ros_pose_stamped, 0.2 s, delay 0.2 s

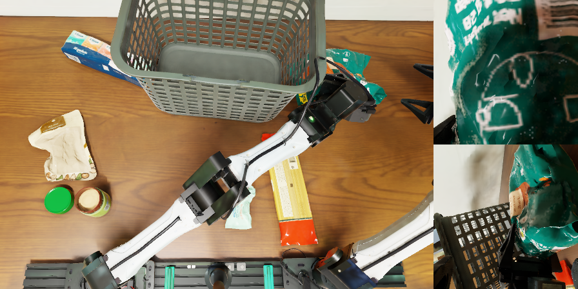R 416 -458 183, 63 66 -40, -44 -12 -89, 90. L 460 -317 96, 76 -47 -45, -48 6 -87, 68. Camera 61 29 788, 33 -4 -94, -2 -100 3
right_pose: {position: {x: 0.4160, y: -0.4581, z: 0.1830}, orientation: {x: -0.736, y: 0.399, z: -0.141, w: 0.528}}
right_gripper: {position: 0.0896}
left_pose: {position: {x: 0.4605, y: -0.3173, z: 0.0958}, orientation: {x: -0.489, y: 0.698, z: -0.481, w: 0.207}}
left_gripper: {position: 0.0682}

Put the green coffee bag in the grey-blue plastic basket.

right_pose: {position: {x: 0.4154, y: -0.4588, z: 0.1826}, orientation: {x: -0.736, y: 0.400, z: -0.141, w: 0.527}}
right_gripper: {position: 0.0902}
left_pose: {position: {x: 0.4554, y: -0.3258, z: 0.1498}, orientation: {x: -0.486, y: 0.668, z: -0.525, w: 0.207}}
left_gripper: {position: 0.0274}
